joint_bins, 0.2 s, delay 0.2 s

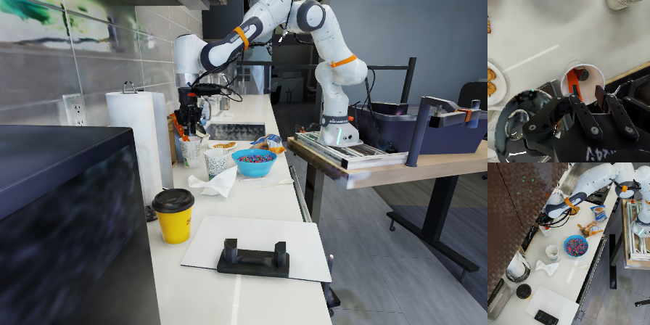R joints 17 36 -12 -90 10 127 44, 700 91 144, 2 2 -100, 69 72 3, 37. Camera 750 1113 380, -24 -91 -34, -97 25 1

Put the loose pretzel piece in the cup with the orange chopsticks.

128 115 127 104 126 139 122 105
